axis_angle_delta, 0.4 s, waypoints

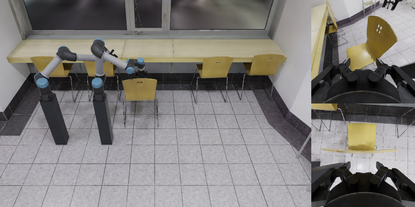R 190 -776 160, 31 3 -95, 7 -100 -1, 85. L 504 -459 169, -15 -68 -72, -93 35 -14, 85. Camera -2283 -935 1819, 77 0 -64, 0 -100 0

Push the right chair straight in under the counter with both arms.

right position: -0.1 -0.1 0.0; rotation: 0.14 0.75 -0.64 0.2
left position: -11.0 -7.6 -0.7; rotation: -0.48 0.65 -0.60 9.6
